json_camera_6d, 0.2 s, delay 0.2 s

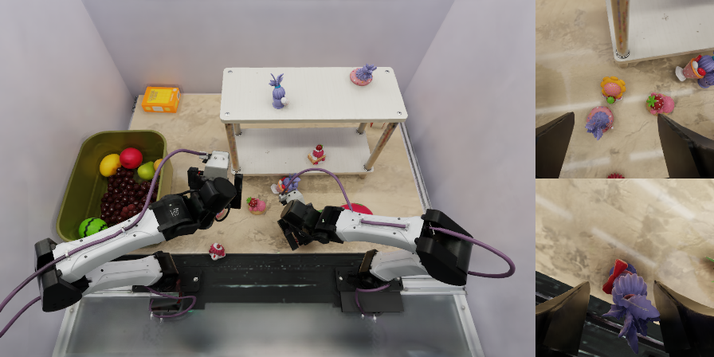R 105 181 946, -22 11 97, 86 -45 24, 68. L -132 23 836, 10 -51 86, 99 12 -5, 86. Camera 954, 1 -49 -87
{"right": {"position": [0.105, 0.181, 0.946], "rotation": [-0.462, -0.887, -0.006, 0.860, -0.449, 0.241], "gripper": 0.068}, "left": {"position": [-0.132, 0.023, 0.836], "rotation": [0.082, -0.853, -0.515, 0.991, 0.122, -0.045], "gripper": 0.086}}

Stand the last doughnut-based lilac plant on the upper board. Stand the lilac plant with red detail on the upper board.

{"right": {"position": [0.106, 0.165, 0.916], "rotation": [-0.473, -0.881, 0.003, 0.855, -0.458, 0.242], "gripper": 0.069}, "left": {"position": [-0.141, 0.042, 0.849], "rotation": [0.066, -0.855, -0.515, 0.995, 0.094, -0.029], "gripper": 0.086}}
